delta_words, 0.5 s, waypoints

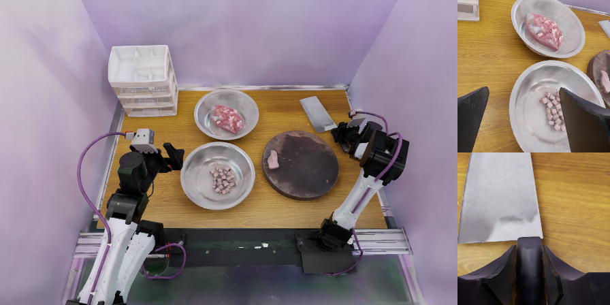R 496 946 658, -19 37 91, 98 2 20, 30. L -195 717 417, 24 25 94, 94 -30 -16, 86. Camera 965, 0 87 50, 100 0 0

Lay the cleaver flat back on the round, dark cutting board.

R left 2 up 52 near 3 tipleft 1 close 30 L tipaway 0
